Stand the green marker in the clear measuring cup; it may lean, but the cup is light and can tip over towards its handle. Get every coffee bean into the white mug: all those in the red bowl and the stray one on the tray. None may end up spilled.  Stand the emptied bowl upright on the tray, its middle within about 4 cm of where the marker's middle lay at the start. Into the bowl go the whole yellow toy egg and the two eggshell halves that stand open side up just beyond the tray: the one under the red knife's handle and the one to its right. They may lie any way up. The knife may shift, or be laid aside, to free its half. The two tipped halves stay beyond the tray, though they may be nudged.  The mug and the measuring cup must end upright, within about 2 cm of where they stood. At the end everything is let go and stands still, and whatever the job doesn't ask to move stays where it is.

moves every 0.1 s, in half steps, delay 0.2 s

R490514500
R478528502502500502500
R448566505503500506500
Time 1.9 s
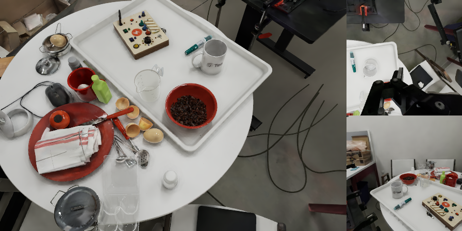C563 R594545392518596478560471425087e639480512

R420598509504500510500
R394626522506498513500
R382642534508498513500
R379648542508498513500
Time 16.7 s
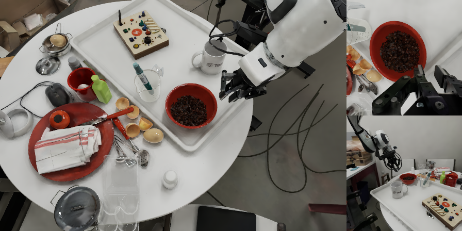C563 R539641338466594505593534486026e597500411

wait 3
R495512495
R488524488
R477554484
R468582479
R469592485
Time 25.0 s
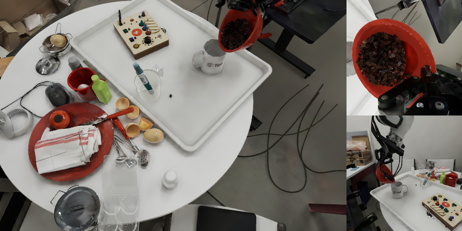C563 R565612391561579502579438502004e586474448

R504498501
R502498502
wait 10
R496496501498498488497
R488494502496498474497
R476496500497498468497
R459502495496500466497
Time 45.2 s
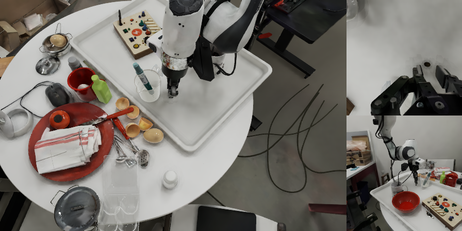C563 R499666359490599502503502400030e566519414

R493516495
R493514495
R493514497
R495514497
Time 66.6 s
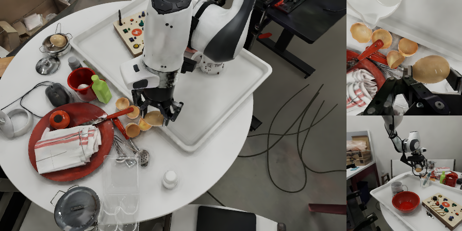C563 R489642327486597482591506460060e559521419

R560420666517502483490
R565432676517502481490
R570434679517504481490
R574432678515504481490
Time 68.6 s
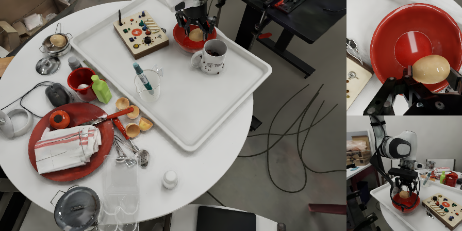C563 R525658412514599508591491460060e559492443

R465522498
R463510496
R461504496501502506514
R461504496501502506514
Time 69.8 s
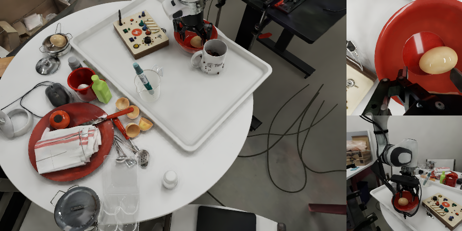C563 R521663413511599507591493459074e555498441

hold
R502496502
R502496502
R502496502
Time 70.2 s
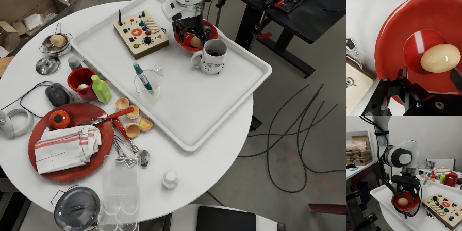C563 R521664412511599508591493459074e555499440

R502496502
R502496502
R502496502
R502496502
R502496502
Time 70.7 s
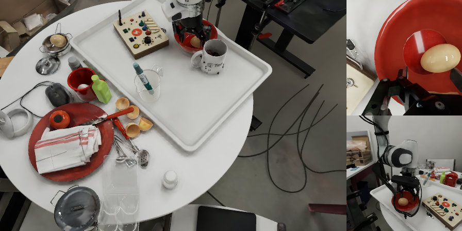C563 R521664412511599508591493459074e555499440

R502496502
R502496502
R502496502
R502496502
R502496502
R502496502
R502496502
R502496502
R502496502
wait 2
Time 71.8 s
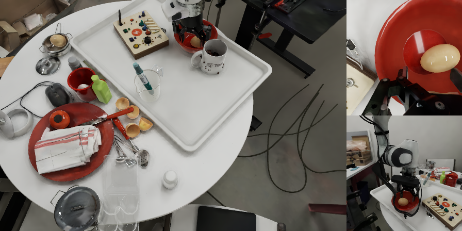C563 R521663412511599508591493459074e555498440

hold
hold
hold
hold
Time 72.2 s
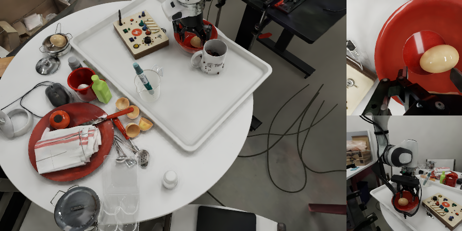C563 R522663412511599508591493459074e556498440

hold
R500486500
R502470502
R497434494500502500500
R490402487498504500500
R465382461496512503460
R443372436493520505460
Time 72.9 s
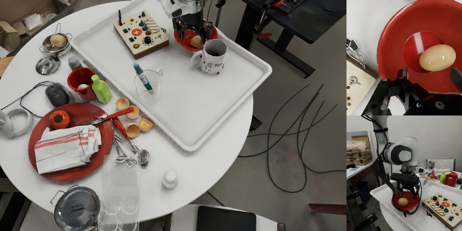C563 R520658412511599508591493459074e559494442

R420382410491526508460
R403396390489530508465
R385424369487534508475
R375446354487538508485
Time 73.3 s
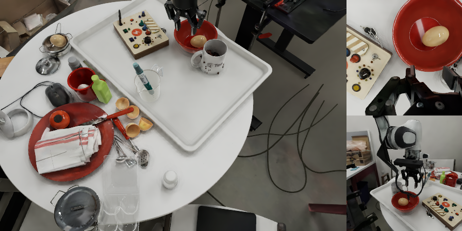C563 R507636402505600504586497448037e565486446

R369468345487538508495
R364486342487538508500
R361508343487538506500
R359524345489538506500
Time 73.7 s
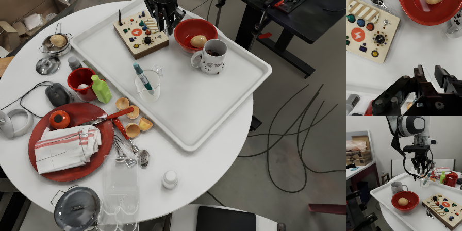C563 R492626385499600498576499436027e564489443

R352562340489536506500
R345592335489532508500
R354626340489530508500
R368646350491526506500
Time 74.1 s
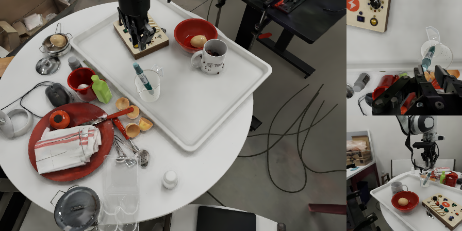C563 R472625367493600494564499423027e557503435

R404622382491518506500
R434588409489512508500
R467552435489510508500
R493536459492506503500
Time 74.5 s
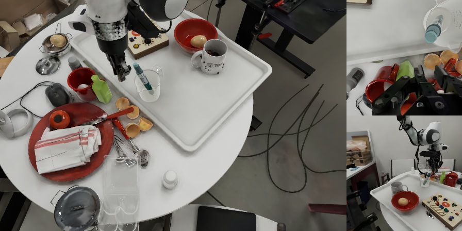C563 R458643355490599493554500416027e549524427

R503528469494504501500
R501526471494502501500
R502526473
R502528475
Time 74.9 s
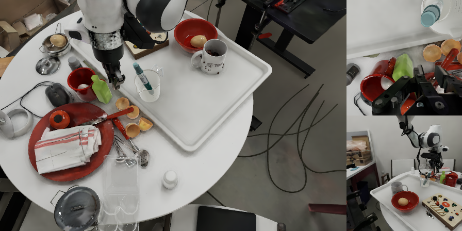C563 R457644352489599492552499415027e549530425

R504528475
R502526477
R499520482
R496510490
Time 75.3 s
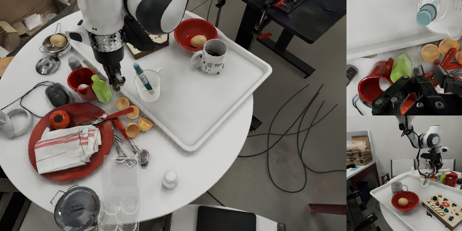C563 R458646351489599491551498414027e549532424

R493502497
R494496503
R496494503
R501496504
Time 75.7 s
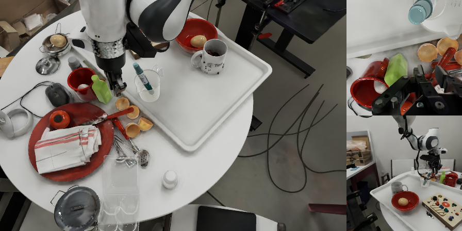C563 R457647349488599490551498414027e549535423

R505498503
R505498503
R505498503
R505498503
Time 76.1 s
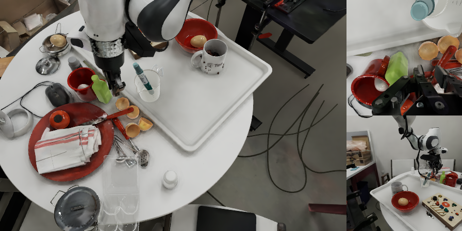C563 R457647349488599490552498415027e549535423

R505498503
R505498503
R507498503
R506498501
R506498501
R506498501
R506498501
R505498503
R505498503
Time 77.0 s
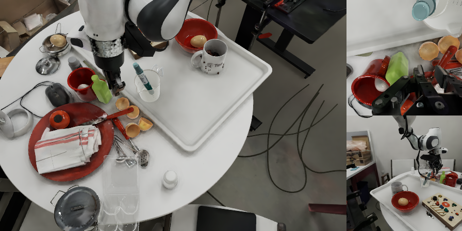C563 R457647349488599490552498415027e549535424

R503496504
R502496502
hold
hold
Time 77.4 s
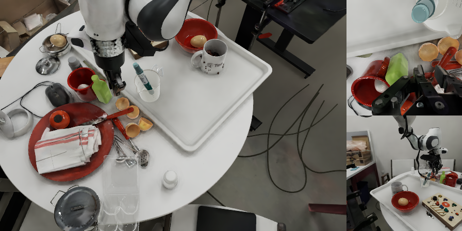C563 R457647349489599490552497415027e549534424

hold
hold
hold
R503488504
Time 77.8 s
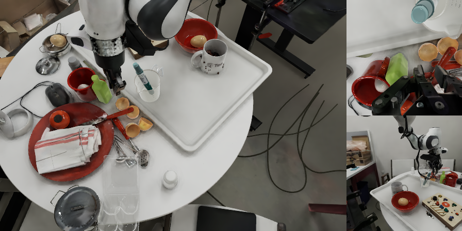C563 R458647350489599490552497415027e549532424

R507474507
R517436515
R524404520
R524378520
R523366518
R507408503
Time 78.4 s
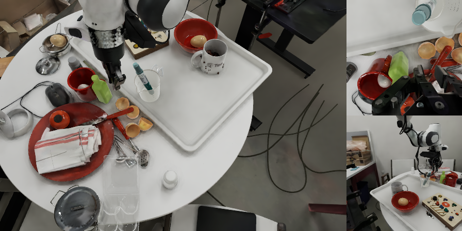C563 R458637351489599489552497415027e551525425

R488454490
R465532473
R445592460
R441636461
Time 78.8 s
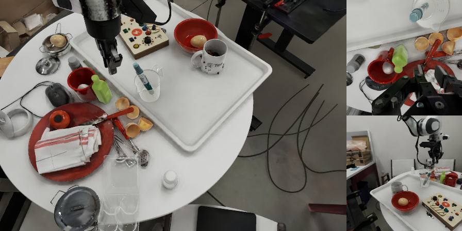C563 R459625351490599490552496415027e552521426

R444660465
R456664479
R469654487499500506500
R476624490497500507500
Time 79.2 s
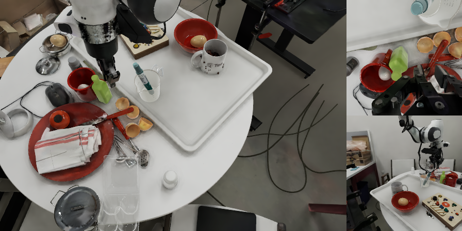C563 R456645349492599492552498415027e549536424

R480598489495500509500
R482574489495500509500
R484558488495500509500
R486544490495500507500
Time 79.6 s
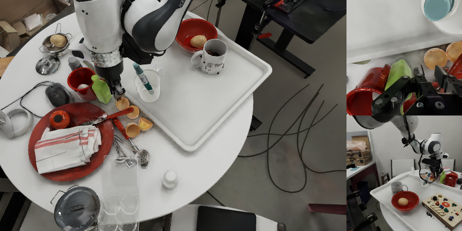C563 R456659351492599493552498415027e547547424

R489534492495500507500
R491524493495500507500
R495518495495500507500
R497514496495500507500
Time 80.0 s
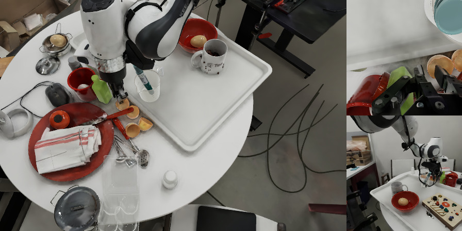C563 R456663351491599492552498415027e547550424

R500512498495500507500
R500506498497500505500
R500502498
R499500496498500502474
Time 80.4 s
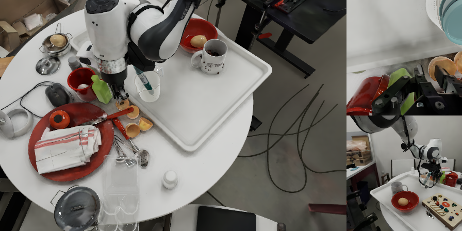C563 R457665352490599491552498415027e547550424

R499500496497500505474
R499502496497500505476
R500502498498500502486
R502502498498500502495
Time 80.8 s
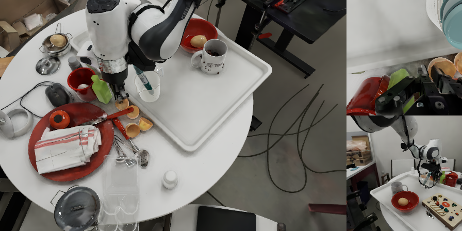C563 R457665351489599491552498415006e547549424

R500502498498500502495
R500502498500500502495
hold
hold
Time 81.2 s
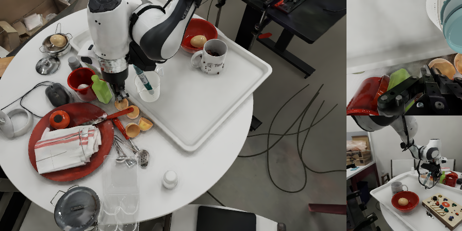C563 R457665351489599490552498415005e547549424

hold
hold
hold
hold
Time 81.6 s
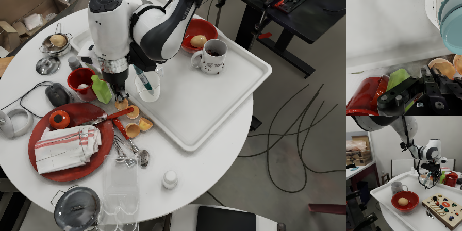C563 R457665351489599490552498415005e548548424

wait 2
R501490504
R505478507
R515442516
R524406524
R539362538500506498495
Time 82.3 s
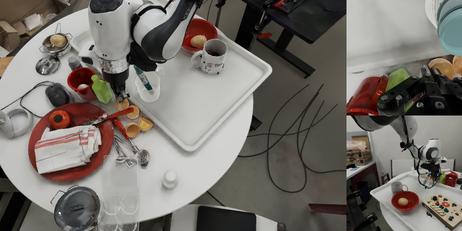C563 R457662352488599491552498415005e548542424

R553328550501510496495
R560310557503514493495
R565302560503516493495
R567312562505518491495
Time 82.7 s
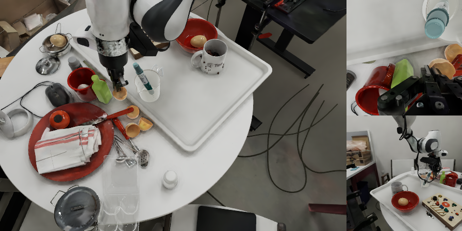C563 R459640355487599490550498413005e552523426

R569326562506520489495
R568374568506530489495
R567418572508536489495
R575476587508546487495
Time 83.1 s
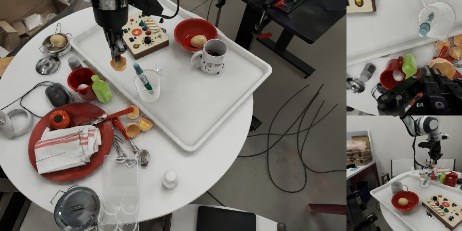C563 R465616363489599493540498409005e559504431

R581516596510552484495
R598536616510556484495
R610542628510558486495
R619536632508558489495
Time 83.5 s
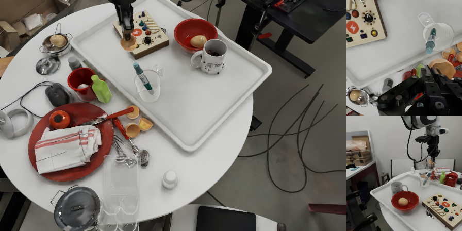C563 R473618375494600499520500402005e564495434

R623530634507558491495
R623534630507558491495
R620538624505556491495
R610556614505554493495
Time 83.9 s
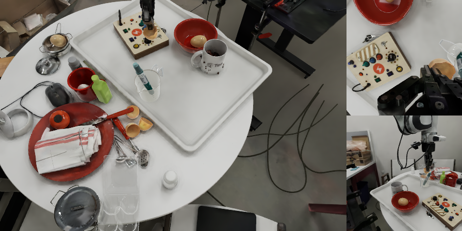C563 R489626397502600506492506401005e568489438

R601572607505550493495
R591586595505546495495
R581596586505542495495
R556606560504532497495
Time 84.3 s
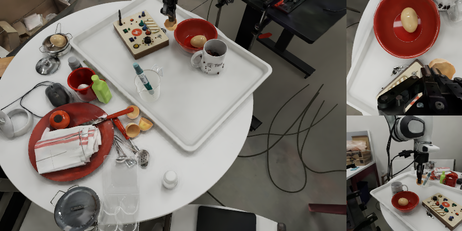C563 R506637415510599508467511406005e570486440

R535616539502524500495
R519610515500514500496
R510600500498508500496
R507572491
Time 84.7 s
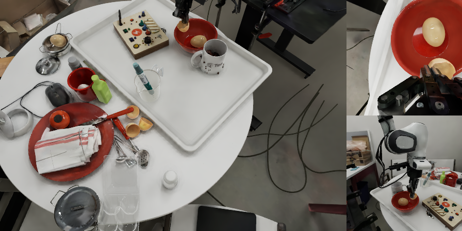C563 R515652426512599509454514412005e566490438

R504548487
R497526482
R495514481494496501496
R494508479494496501515
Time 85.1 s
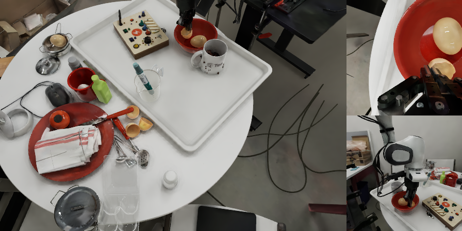C563 R518660429513599510452515414005e562495436

R494508479494496501515
R494508479494496501513
R495508481496496501500
R493506481
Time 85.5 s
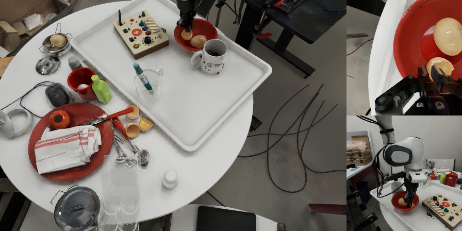C563 R518660429512599510452515414020e562495436

R493506481
R493506481
R492506487
R490506491
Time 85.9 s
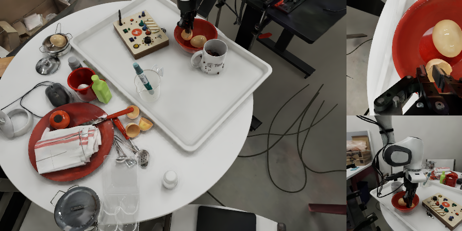C563 R518661427512599509453513413019e561496436

R491504497
R496504499
hold
hold
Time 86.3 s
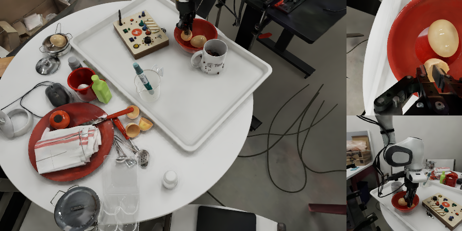C563 R517661426511599508453513413019e561496436

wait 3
R504480501
R507464503
R500428488498494500500
R494394475496486501500
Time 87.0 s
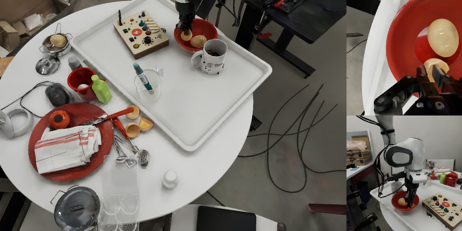C563 R517661426511599508453512412019e562495436

R473378437494466501539
R456376404490450504539
R437390375489438506536
R422408361489430506527
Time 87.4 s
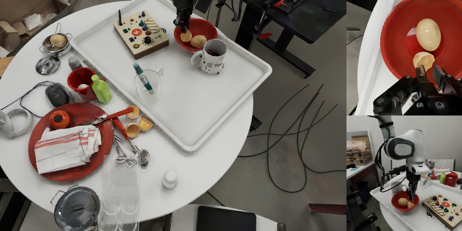C563 R512649417508600505464508407030e565491438

R417426354489426506518
R414436350491424506509
R413444352491424508500
R409452355491426508500
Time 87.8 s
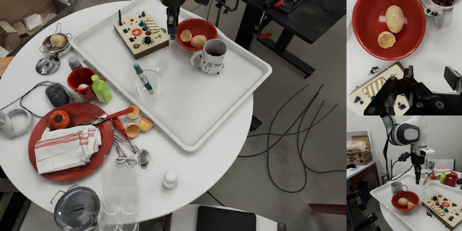C563 R499634391501600498504498400058e568489438

R405458356491424508500
R403458352491424508500
R400466350491424508500
R398472347491426508500
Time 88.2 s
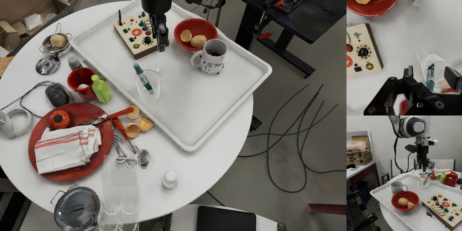C563 R488626372498600491536492407058e564493436

R392522350493436507500
R388566352493446507500
R413576393497464505500
R424616409499470504500
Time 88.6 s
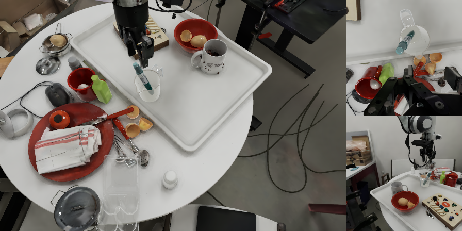C563 R473624348498599483567489426058e555509431

R432638420501474504500
R466624453500478502500
R498608486499482504500
R508564501501488504500
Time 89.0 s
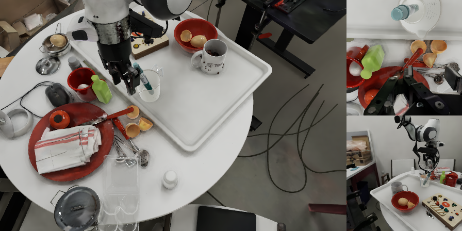C563 R467639340500598482574488434058e549526426

R506524501501492504500
R506498497501494504500
R505490495
R503492495
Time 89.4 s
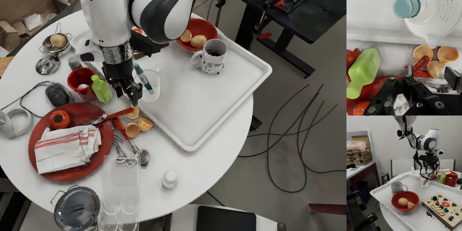C563 R467649341500598481576488437058e548535425

R506492497
R506494499
R504494501
R505496503
